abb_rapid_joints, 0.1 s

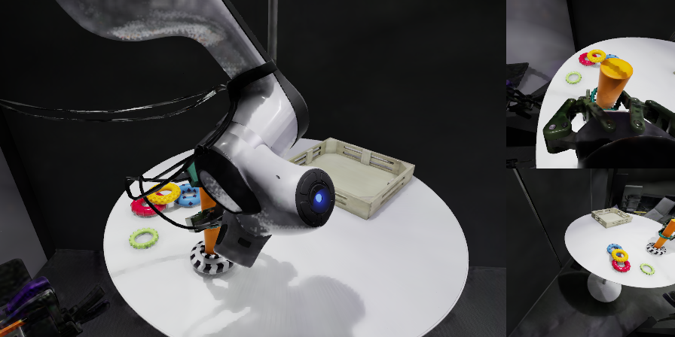R joints -13 29 -11 -123 63 109 30, 502 -24 117, 11 82 -56, 99 -15 -2, 64. Camera 187 -481 528, 61 63 -48, 72 -69 -1
MoveAbsJ [-13.3,28.8,-11.1,-123.4,63.4,108.6,30.1], vmax, fine, tool0;
g_MoveTo 64.4;

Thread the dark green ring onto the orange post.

MoveAbsJ [-13.5,33.4,-10.3,-121.9,66.5,111.2,26.4], vmax, fine, tool0;
g_MoveTo 23.7;
